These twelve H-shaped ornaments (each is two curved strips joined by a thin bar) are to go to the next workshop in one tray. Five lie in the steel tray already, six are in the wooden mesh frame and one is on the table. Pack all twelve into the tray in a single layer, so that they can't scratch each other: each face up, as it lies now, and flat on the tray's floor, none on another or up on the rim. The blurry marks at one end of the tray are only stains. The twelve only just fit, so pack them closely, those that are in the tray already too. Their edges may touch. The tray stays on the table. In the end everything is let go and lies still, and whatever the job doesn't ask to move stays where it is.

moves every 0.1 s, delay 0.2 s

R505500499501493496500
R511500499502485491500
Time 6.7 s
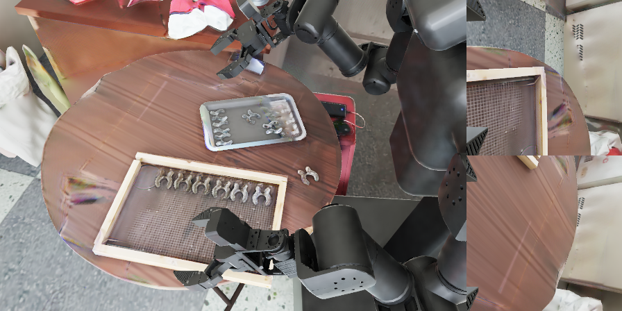C552 R481675466421559484480499598108e602665454 L470678328422558521525498597108e591673305

R512499503505483490500
R512498503506484490500
R513500501505483490500
R512500501506483491500
R512500502507483491500
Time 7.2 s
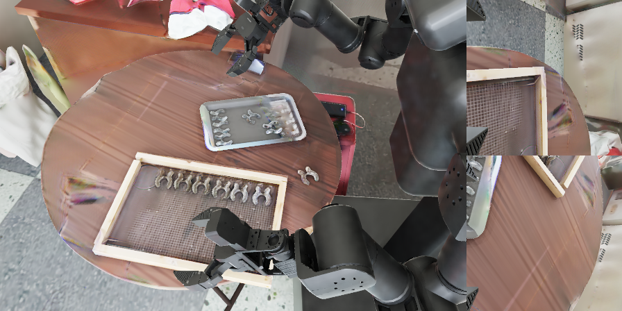C552 R487675464437571468455500589108e601656472 L470678328422558521525498597108e591673305

R513500500507483491500
R513500502508483492500
R513500501508483492500
R513500501508483493500
R512500501509483493500
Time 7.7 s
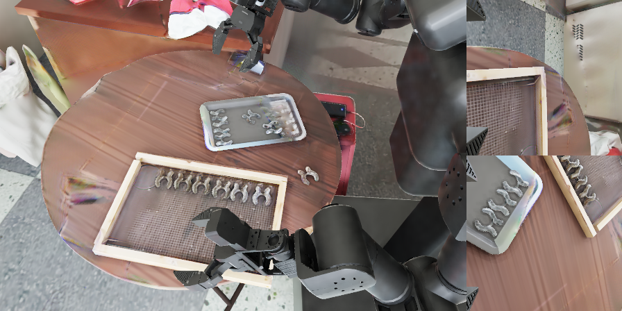C552 R494675464461583461429500571108e598641489 L470678328422558521525498597108e591673305

R513501501509483494500
R513500501509483494500
R513500501510483495500
R512499501510483496500
R512500501511483496500
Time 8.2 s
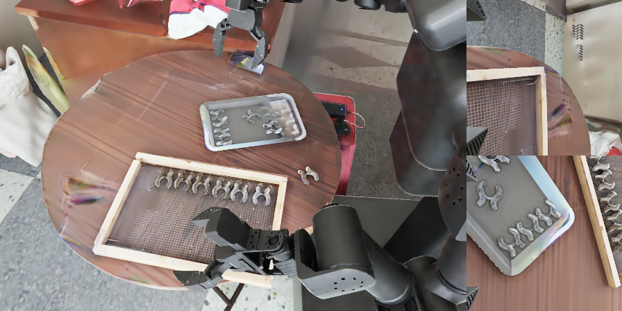C552 R501675464482592466411500545108e595627498 L470678328422558521525498597108e591673305

R511500501510484497500e493470510
R507499501506490498500e496475508
R507499502507490498500
R507500500508487499500
R505499499507489499500
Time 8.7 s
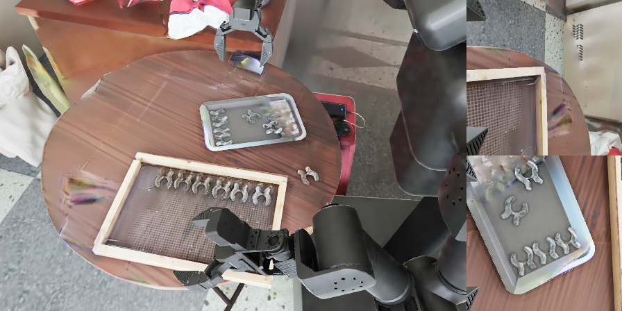C552 R506674464495597477402500521108e592615502 L470678328422558521525498597108e591673305

R505499500508488499500
R505499499509484500500e495489502
R505499499509484500500e496488502
R503498501509487501500
R502499500506490501500
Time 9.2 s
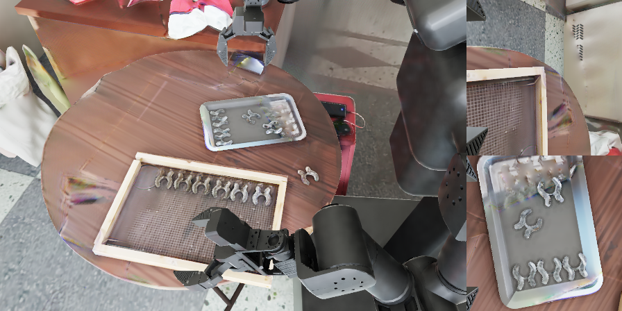C552 R509675464501600491400501496108e590612503 L470678328422558521525498597108e591673305

R502499499504492501500
R501499500503496500500
hold
Re500495501
Re501494502
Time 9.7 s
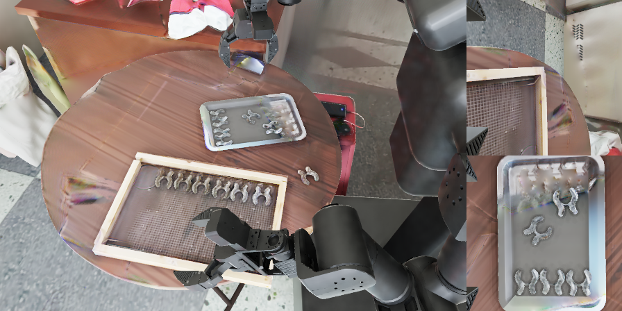C552 R510674464501600500401501483108e589610503 L470678328422558521525498597108e591673305

hold
hold
hold
hold
hold
hold
